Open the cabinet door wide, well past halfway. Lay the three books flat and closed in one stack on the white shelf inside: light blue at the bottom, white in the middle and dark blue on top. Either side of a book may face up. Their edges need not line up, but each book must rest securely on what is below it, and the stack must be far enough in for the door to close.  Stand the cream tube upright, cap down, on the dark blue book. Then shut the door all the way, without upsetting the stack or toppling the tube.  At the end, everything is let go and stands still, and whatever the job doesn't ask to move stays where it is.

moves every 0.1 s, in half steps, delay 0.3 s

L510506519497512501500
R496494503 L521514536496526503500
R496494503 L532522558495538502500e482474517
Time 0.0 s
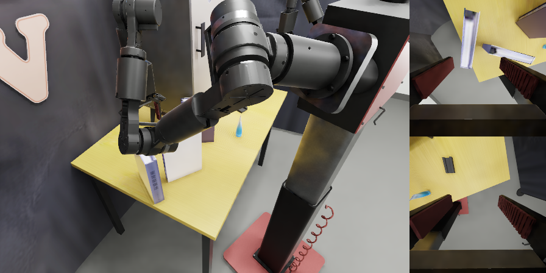C541 R607633569502600499576499565087e656601552 L452631406501600501575498566088e457603360

R498496504 L538526568492546502500e478466529
L545526576488554505500
L554526586488558505500
L559524589488560505500
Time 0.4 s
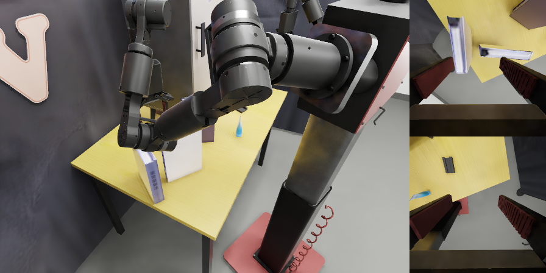C541 R607633569502600499576499565087e656601552 L458634417500600497589502545088e456600366

L562522588488560505500
L566516585488560505500
L566512583487560507500e533464590
L568510580487560507500
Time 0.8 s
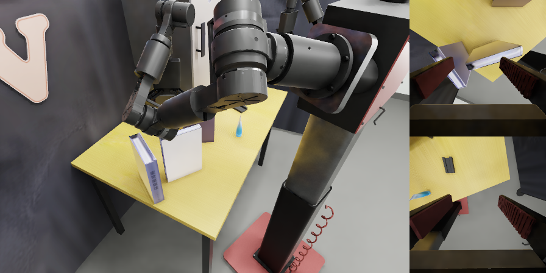C541 R607633569502600499576499565087e656601552 L469639434494599489600507502088e458594382

L568508577486562509500
L568506577486560509500
L569504578487560507500
L568504580489560508500
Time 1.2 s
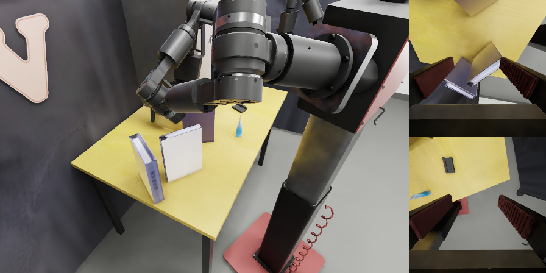C541 R607633569502600499576499565087e656601552 L482641451483597485590509458088e467587400

L566506581488560509500
L560508582486558509500
L556510582489556508500
L547512573492550507500
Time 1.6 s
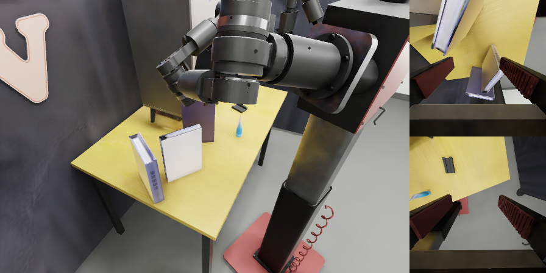C541 R607633569502600499576499565087e656601552 L496642467471595486562507422088e480578415

L541516563492544507500
L531516548493534505500
L523514537495526504500
L512510520496512503500
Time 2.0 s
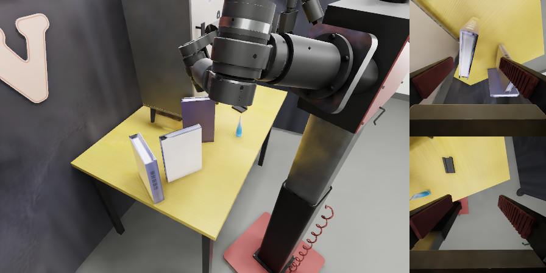C541 R607633569502600499576499565087e656601552 L506644482462592491528502404088e494571425

L503506506e504488505
Le495490502
hold
hold
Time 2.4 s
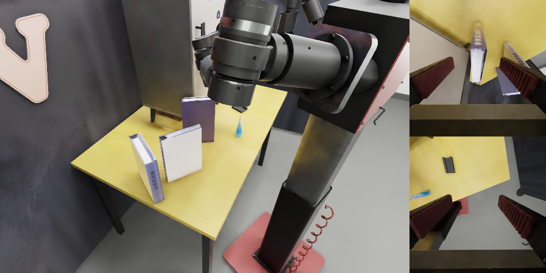C541 R607633569502600499576499565087e656601552 L509645486460591493517499401088e501569427

hold
L490532497500504500484
L480560496500504500484
L475570491500504500475
L477564492500504500489
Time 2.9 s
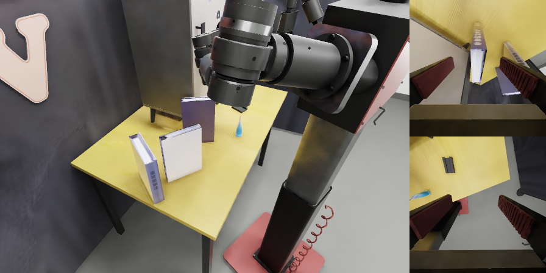C541 R607633569502600499576499565087e656601552 L509647487460591494516500401085e500569427

L485540494499502502460
L491518495499500502460
L496506498500500500460e494490503
L500502500500500500466e494488503
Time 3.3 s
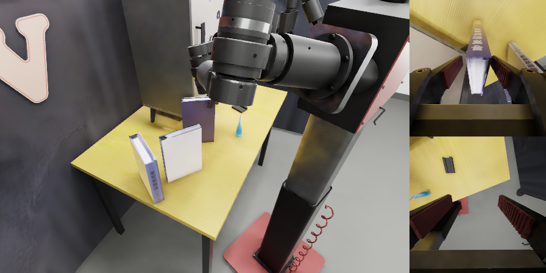C541 R607633569502600499576499565087e656601552 L504659485459591494514500401049e498574425

L497502501500500500466
L500502500500500500466
hold
L502482492
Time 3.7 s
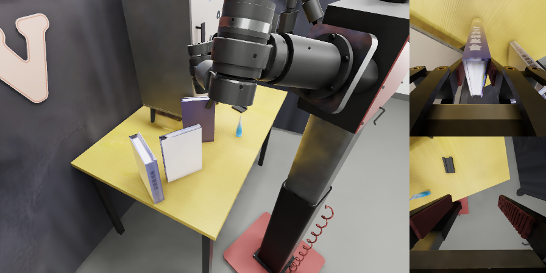C541 R607633569502600499576499565087e656601552 L504659486459591495513500401035e497573424

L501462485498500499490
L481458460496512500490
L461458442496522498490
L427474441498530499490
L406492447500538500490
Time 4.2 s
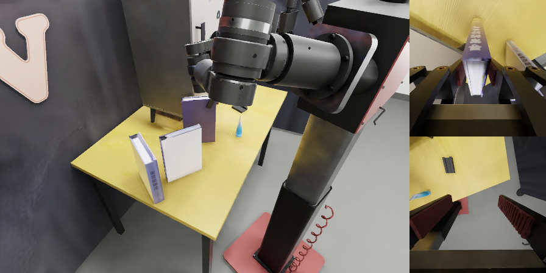C541 R607633569502600499576499565087e656601552 L503654482459591495510499400035e490573422

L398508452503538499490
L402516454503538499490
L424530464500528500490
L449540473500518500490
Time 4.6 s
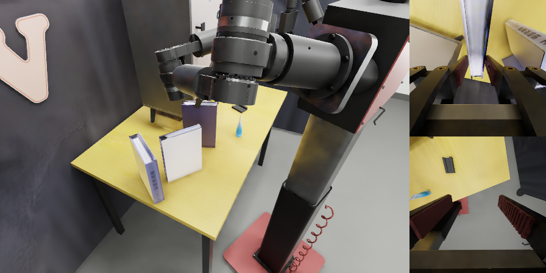C541 R607633569502600499576499565087e656601552 L487650473460591507485501401035e471574412

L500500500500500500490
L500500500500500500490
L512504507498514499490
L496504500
